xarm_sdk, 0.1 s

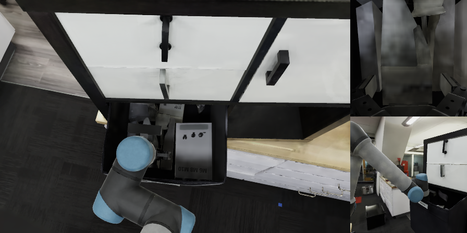R 566 -6 194, 20 2 -98, 9 -100 0, 85. Camera 402 -115 1051, 34 5 -94, 17 -99 1
arm.set_servo_cartesian([566.4, -6.1, 193.8, -179.8, -11.4, 4.9])
arm.set_gripper_position(849)

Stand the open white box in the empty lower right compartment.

arm.set_servo_cartesian([565.3, -4.4, 186.0, -179.9, -11.1, 4.8])
